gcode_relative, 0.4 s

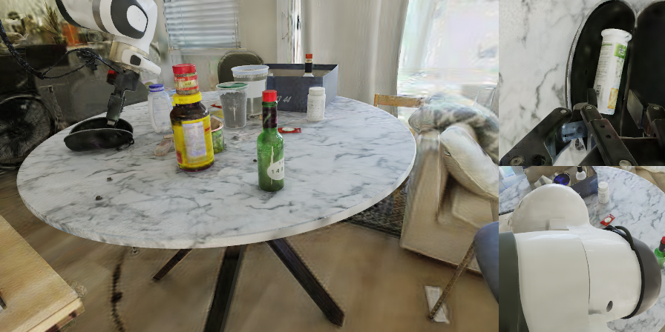R 432 90 44, -48 6 -87, 49 85 -21, 37. Camera 85 -659 280, 70 56 -44, 61 -79 -5

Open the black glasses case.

G91 G1 X0.4 Y0.0 Z-6.7 A0.0 B0.0 C0.0 S36.8
